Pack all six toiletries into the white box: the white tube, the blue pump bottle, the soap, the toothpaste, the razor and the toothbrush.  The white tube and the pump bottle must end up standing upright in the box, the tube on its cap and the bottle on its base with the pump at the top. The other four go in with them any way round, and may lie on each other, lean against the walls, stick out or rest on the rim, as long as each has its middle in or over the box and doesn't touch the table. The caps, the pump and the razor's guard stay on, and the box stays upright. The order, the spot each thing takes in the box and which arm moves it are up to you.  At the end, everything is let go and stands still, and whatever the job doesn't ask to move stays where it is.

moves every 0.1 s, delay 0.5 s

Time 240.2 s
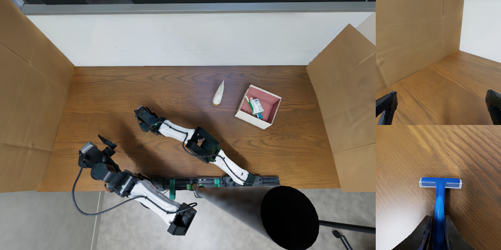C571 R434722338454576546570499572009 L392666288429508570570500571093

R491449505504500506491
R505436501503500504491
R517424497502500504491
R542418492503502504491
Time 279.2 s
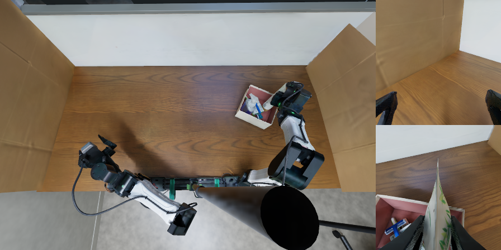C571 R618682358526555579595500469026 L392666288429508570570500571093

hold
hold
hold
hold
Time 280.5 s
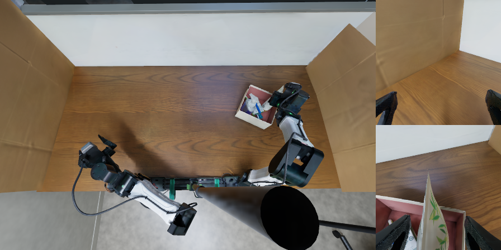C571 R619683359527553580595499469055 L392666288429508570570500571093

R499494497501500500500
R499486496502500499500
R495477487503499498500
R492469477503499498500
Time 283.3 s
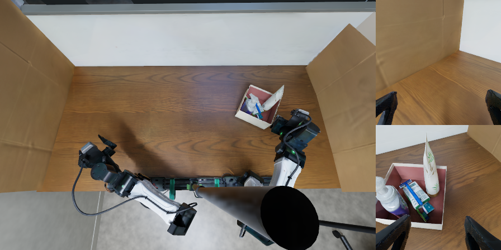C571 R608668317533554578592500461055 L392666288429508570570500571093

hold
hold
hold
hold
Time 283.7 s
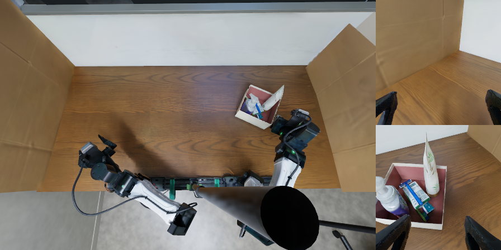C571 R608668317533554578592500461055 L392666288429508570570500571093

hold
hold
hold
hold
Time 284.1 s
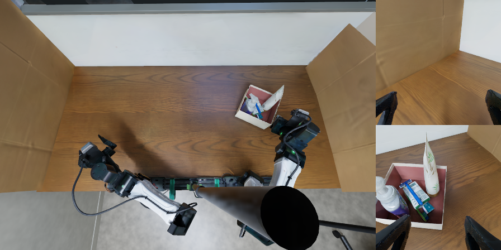C571 R608668317533554578592500461055 L392666288429508570570500571093

done
